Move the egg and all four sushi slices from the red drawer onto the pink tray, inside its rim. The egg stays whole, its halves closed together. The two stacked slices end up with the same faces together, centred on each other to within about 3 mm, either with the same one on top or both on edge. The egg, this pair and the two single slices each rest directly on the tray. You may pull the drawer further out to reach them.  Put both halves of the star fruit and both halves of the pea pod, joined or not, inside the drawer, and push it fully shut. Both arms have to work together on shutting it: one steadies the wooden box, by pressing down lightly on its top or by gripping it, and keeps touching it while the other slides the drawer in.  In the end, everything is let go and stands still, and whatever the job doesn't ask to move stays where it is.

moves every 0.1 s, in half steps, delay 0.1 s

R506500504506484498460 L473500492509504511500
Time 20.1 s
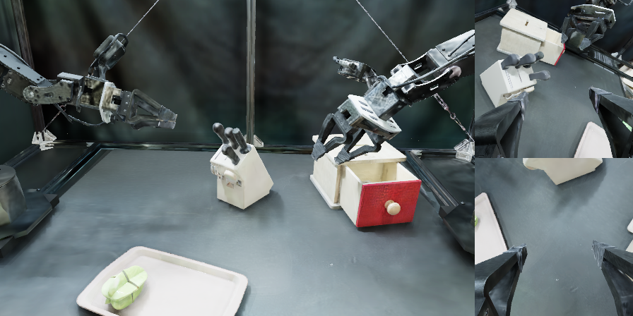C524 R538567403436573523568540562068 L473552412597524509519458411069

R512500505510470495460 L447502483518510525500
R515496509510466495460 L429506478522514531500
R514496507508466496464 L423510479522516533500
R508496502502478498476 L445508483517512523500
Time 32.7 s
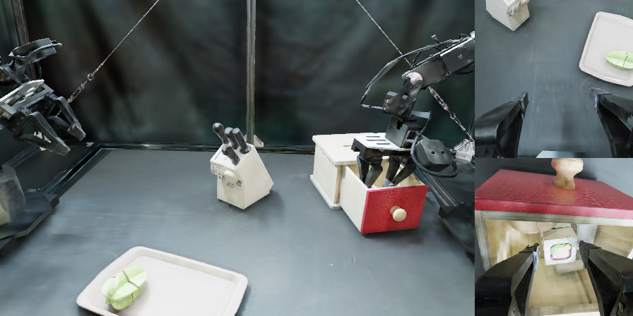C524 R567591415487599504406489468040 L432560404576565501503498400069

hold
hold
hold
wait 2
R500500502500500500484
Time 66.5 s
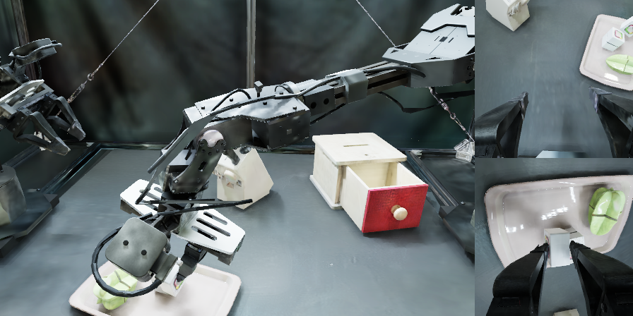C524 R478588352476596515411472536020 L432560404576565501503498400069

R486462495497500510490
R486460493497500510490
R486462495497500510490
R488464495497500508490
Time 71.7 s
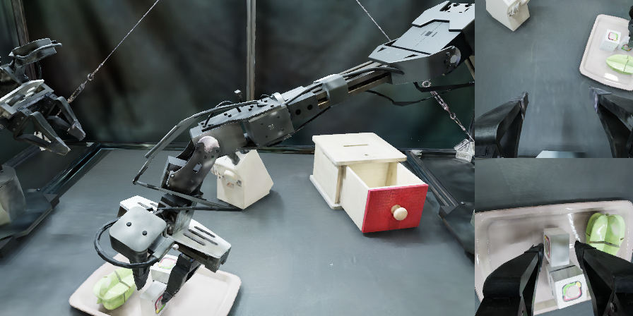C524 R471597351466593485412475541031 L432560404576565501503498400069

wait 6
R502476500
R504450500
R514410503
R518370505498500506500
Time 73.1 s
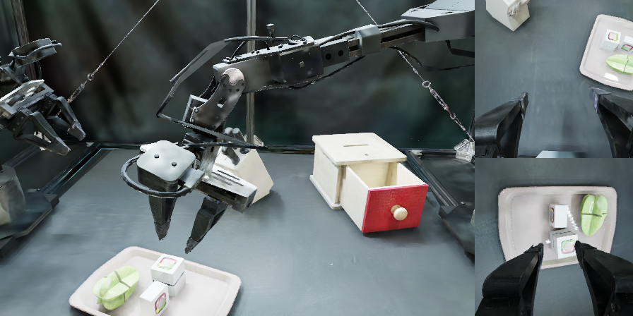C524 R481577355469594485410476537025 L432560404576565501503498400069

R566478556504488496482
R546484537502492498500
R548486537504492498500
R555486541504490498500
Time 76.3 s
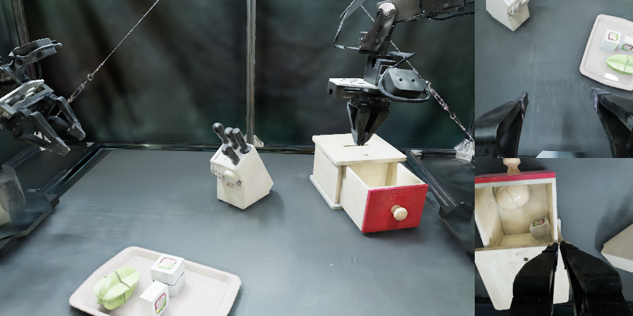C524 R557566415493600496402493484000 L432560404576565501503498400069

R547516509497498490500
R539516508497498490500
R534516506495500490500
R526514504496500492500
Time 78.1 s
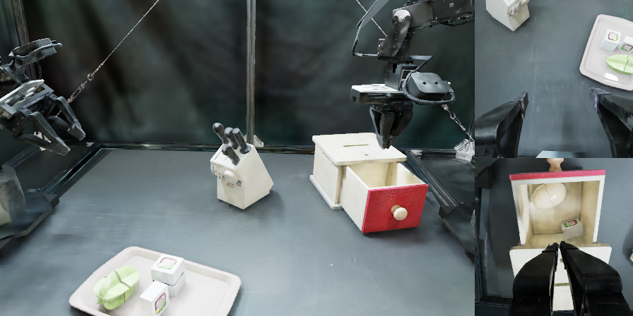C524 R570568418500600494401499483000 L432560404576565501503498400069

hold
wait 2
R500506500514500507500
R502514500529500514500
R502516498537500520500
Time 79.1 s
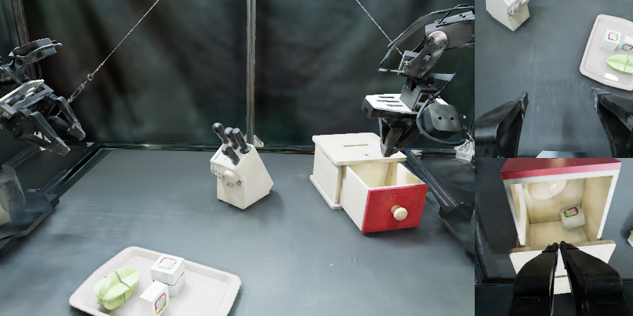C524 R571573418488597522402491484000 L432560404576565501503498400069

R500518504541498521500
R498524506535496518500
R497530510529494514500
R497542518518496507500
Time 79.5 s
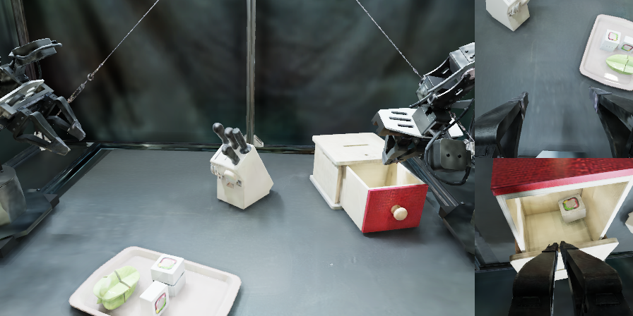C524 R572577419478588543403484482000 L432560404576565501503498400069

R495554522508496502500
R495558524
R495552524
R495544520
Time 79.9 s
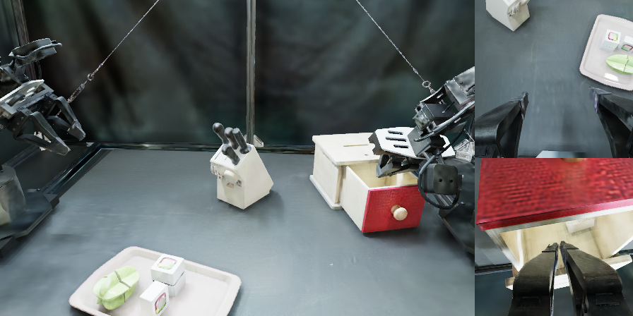C524 R571586422475584548404483479000 L432560404576565501503498400069

R495534516
R495526514
R499522512
R499518512
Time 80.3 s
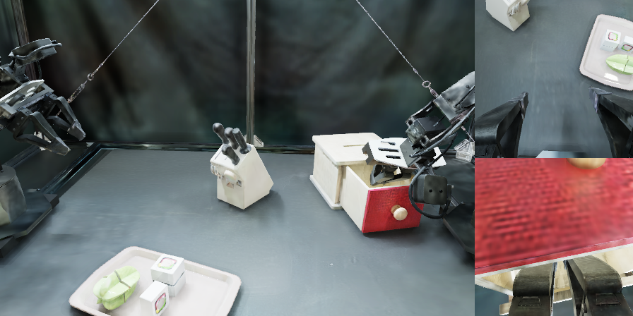C524 R570591425475584548404484479000 L432560404576565501503498400069

R501516510
R496510506
R492506500
R488504499
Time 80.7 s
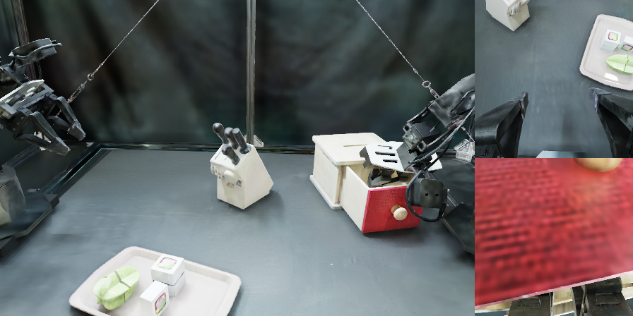C524 R569593427476584548403484479000 L432560404576565501503498400069

R484502499
R484496499
R488496501
R490496501
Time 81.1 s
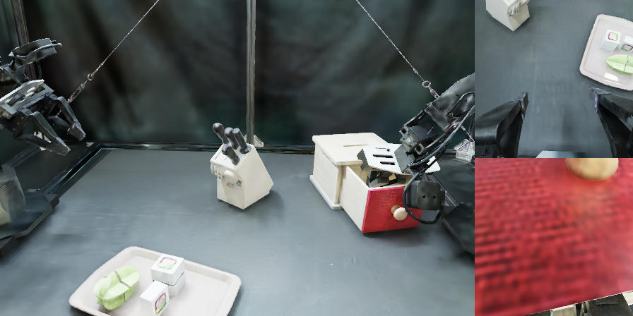C524 R569594426477585548403485480000 L432560404576565501503498400069

R490496501
R490496501
R492496500
R496498500
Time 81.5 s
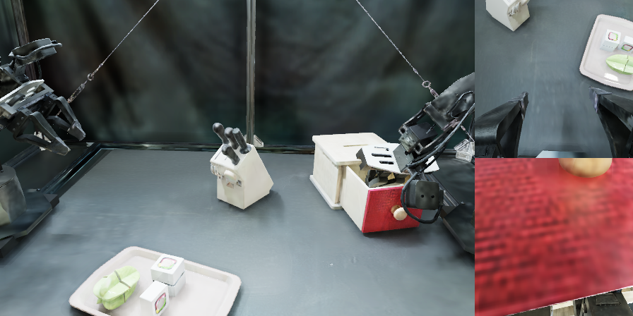C524 R568594427476584548403484480000 L432560404576565501503498400069

hold
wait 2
R496500498
R496500498502500502500
hold
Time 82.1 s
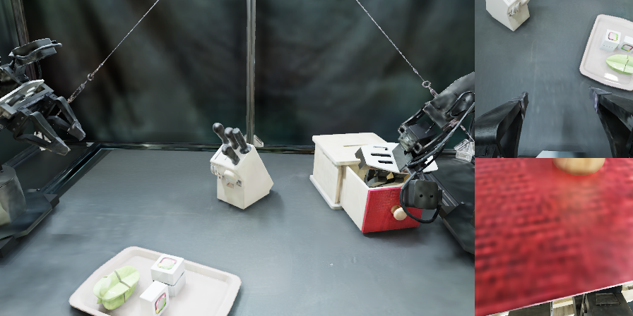C524 R567594427476584548403483480000 L432560404576565501503498400069

hold
hold
hold
hold
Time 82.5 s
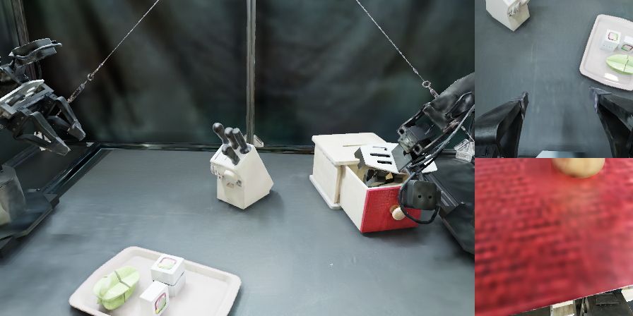C524 R567594427475584549403483480000 L432560404576565501503498400069

hold
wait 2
R502502496
R500500492498500498500
R497500488
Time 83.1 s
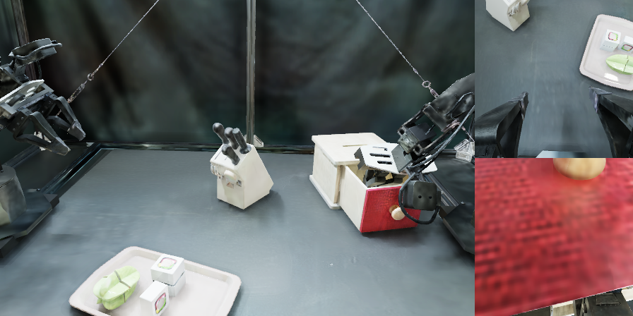C524 R567594426475584549404483480000 L432560404576565501503498400069

R497502486
R500498494496500504500
R502498500492500506500
R502498506488500507500
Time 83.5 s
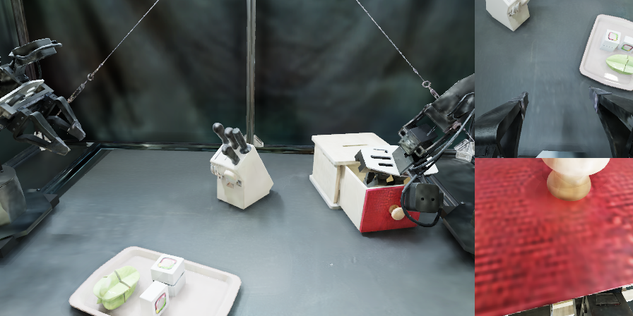C524 R566594424474585546404482478000 L432560404576565501503498400069

R504500508486500507500
R502500508488502507500
R500500506492504506500
R500502502496504502500
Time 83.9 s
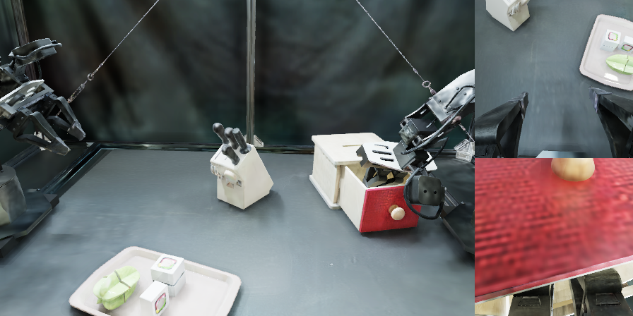C524 R566594424470586541405478477000 L432560404576565501503498400069

R500502502
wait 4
R496500502
R494500500
R494498502
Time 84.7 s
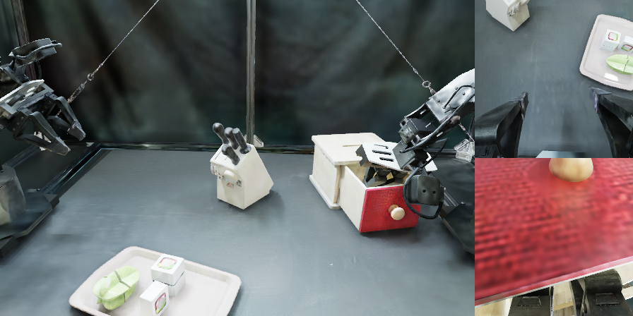C524 R566594424470587540405477479000 L432560404576565501503498400069

R496498500
R496496500
R496496500
R496496500
R496498500
hold
R496498500
R496498500
hold
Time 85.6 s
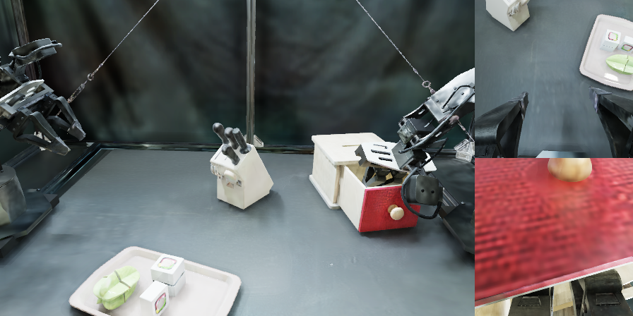C524 R565594425470587540405477479000 L432560404576565501503498400069

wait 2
R498496500500500504500
R498492500
R498488498502500504500
R500484498502502504500
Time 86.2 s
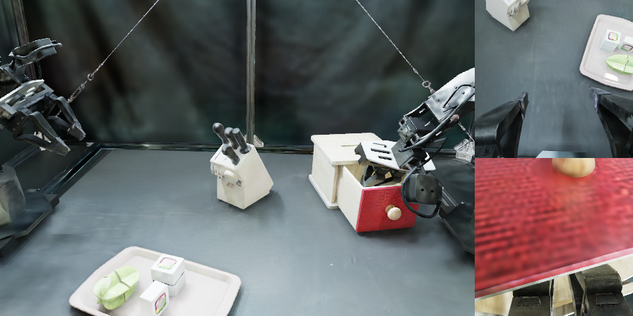C524 R565593425469586540405476478000 L432560404576565501503498400069

R498482498504500506500
R496482496504500508500
R496484496504500506500
R496486494502500506500
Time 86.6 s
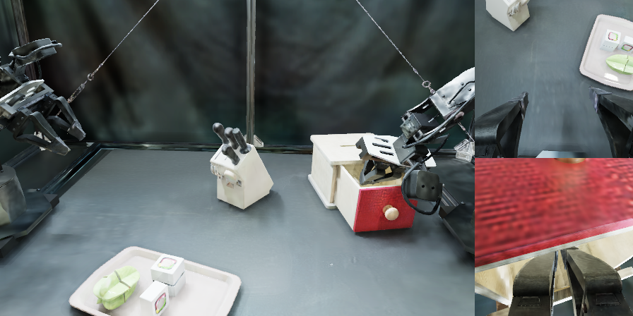C524 R564590424466584542406473478000 L432560404576565501503498400069

R498486496502502506500
R498484496502502506500
R502484492
R506482494
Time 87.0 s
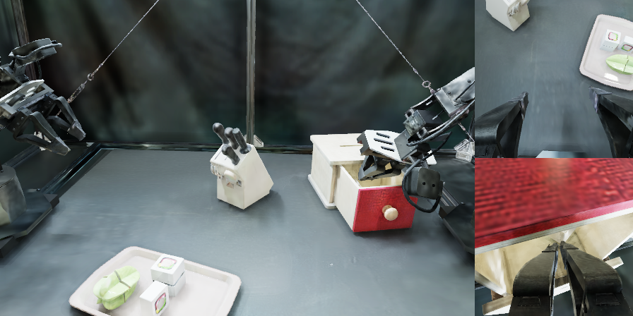C524 R562587423462582544408470477000 L432560404576565501503498400069

R515466485
R525452476498502496500
R521460479483498489540
R517478485471498482540
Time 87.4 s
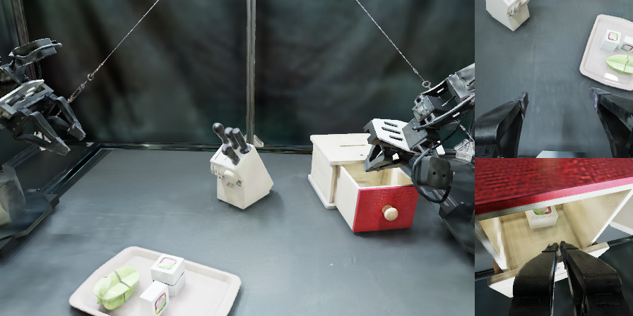C524 R564580420462582542408471475005 L432560404576565501503498400069

R516488495463504478530
R512490497461504478511
R512488495460504476500
R514484495462506474500
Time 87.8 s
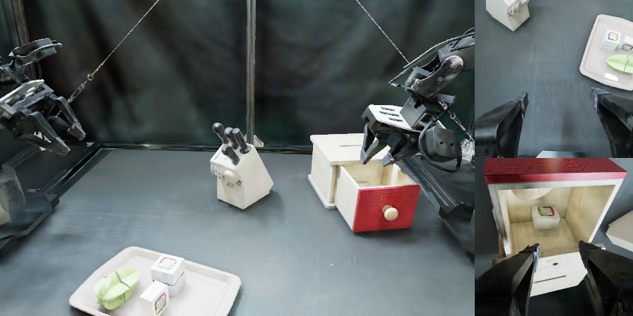C524 R565576419472593525406478475040 L432560404576565501503498400069

R518478493464506472500
R520472495466506468500
R522470497466506468500
R522468497468506468500
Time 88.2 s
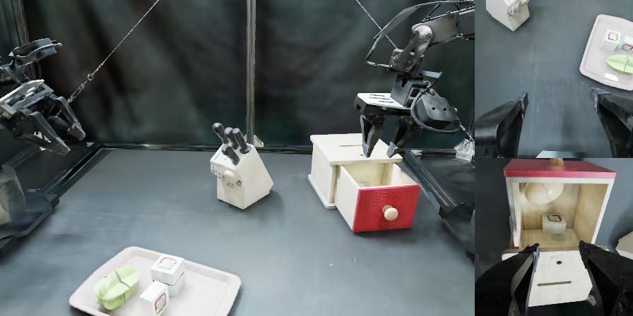C524 R567572418489599505403490479040 L432560404576565501503498400069

R518480497479506479500
R510490497489504491500
R508498498494502496500
R508500498
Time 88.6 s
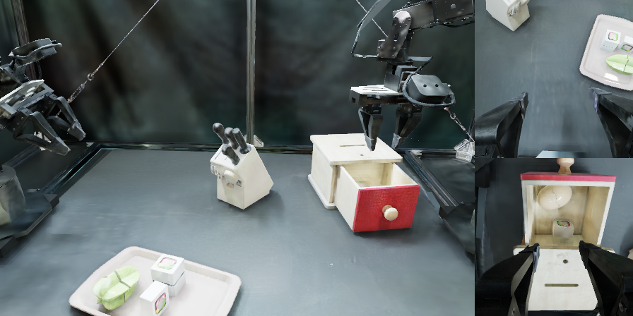C524 R569569417500600495402499481040 L432560404576565501503498400069

R506500500
R506500500
R504500500
hold
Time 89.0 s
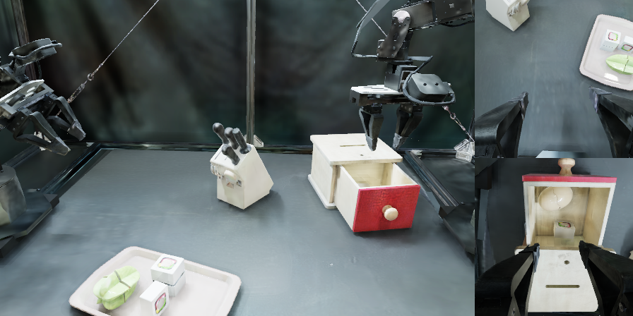C524 R569569417500600494402499482040 L432560404576565501503498400069

hold
hold
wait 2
R496508500514502505500
R492516500529506510500
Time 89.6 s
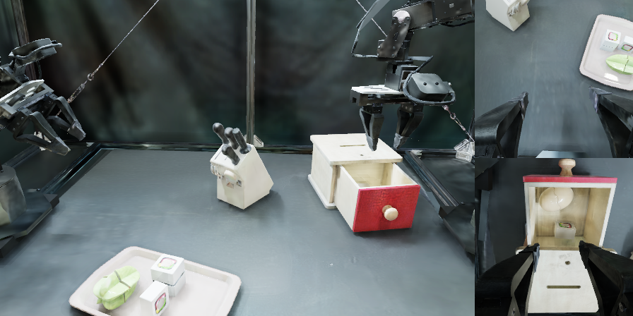C524 R570569418500600494401499483040 L432560404576565501503498400069

R490522497537506514500
R490522495539502514500
R492524498541502513500
R492526498541502513500
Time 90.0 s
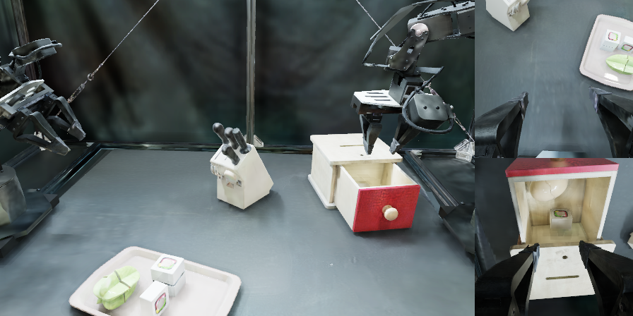C524 R568572418493598516401495488040 L432560404576565501503498400069

R492524498541502513500
R492524498541502513500
R494538504529498508500
R497548510518494503500
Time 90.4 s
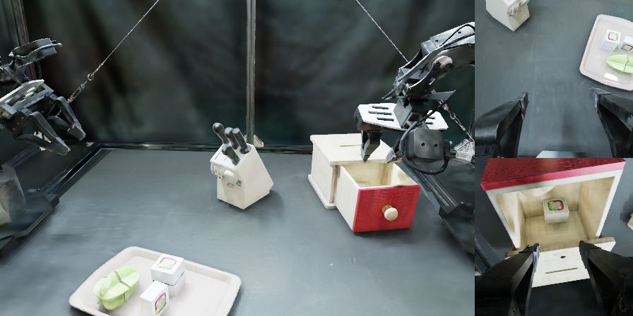C524 R566576418486591539401488492040 L432560404576565501503498400069

R501538510510498499500
R502536508
R503536510
R503538510
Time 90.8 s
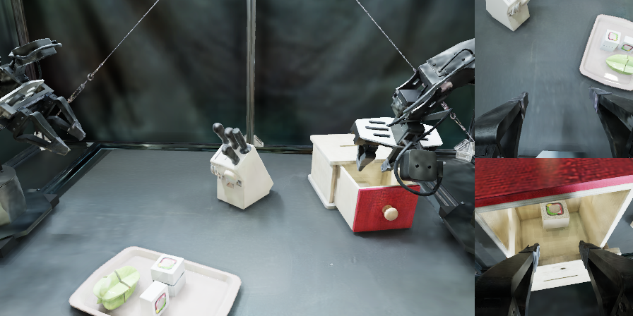C524 R565581420485589544401488491040 L432560404576565501503498400069

R503532510
R504522506
R506520504
R504520506
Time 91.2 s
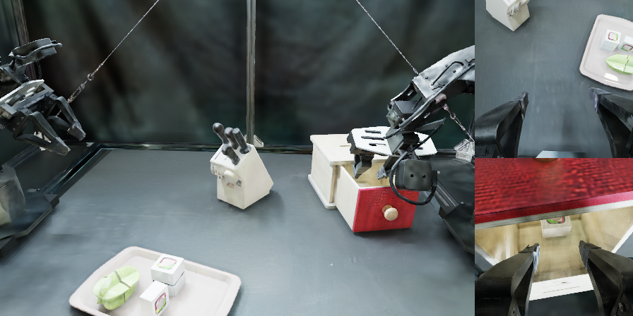C524 R564586422485588544401488490040 L432560404576565501503498400069

R504522506
R504522506
R504522506
R506518504
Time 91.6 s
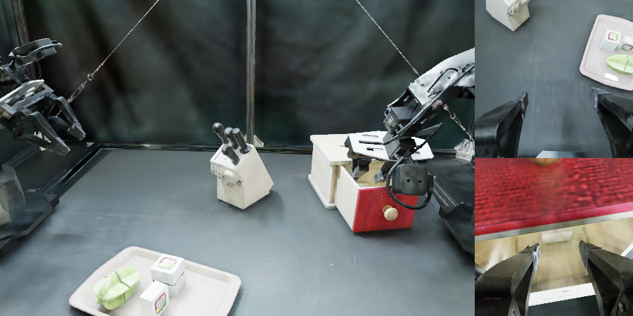C524 R564588423485588544401488490040 L432560404576565501503498400069

R508512502
R508508500
R508508498
R508508500
